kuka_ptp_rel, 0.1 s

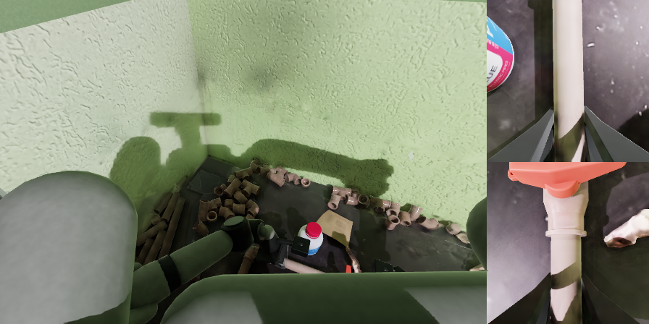R joints 5 92 -50 -111 17 -8 -22, 216 -289 21, 9 50 -86, 92 -38 -13, 25. L joints -3 31 -53 -107 -38 22 -66, 312 -53 19, -23 -44 -87, -93 38 5, 26. Torso joints 706. Base. Camera 65 58 694, 70 0 -71, -1 -100 -1

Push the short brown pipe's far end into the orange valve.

R: PTP_REL {A1 0.03, A2 -0.01, A3 0.17, A4 -0.19, A5 0.03, A6 0.31, A7 0.04}
R: GRIP(0.0)
L: PTP_REL {A1 0.11, A2 -0.06, A3 -0.02, A4 0.22, A5 -0.27, A6 0.09, A7 0.30}
L: GRIP(0.0)
